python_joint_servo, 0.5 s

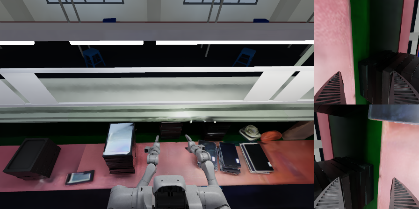R joints -71 -23 4 -118 121 0 -49, 528 -253 146, 71 19 -67, -69 -1 -73, 118. L joints 62 5 32 -114 -90 -26 51, 523 27 145, 73 -15 -67, 68 1 74, 118. Camera -83 55 1399, 66 -2 -75, -2 -100 1
right.servo_j([-1.247, -0.409, 0.077, -2.053, 2.107, -0.001, -0.847])
right.gripper.move(0.118)
left.servo_j([1.088, 0.095, 0.554, -1.992, -1.564, -0.452, 0.890])
left.gripper.move(0.118)

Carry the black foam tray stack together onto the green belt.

finish()
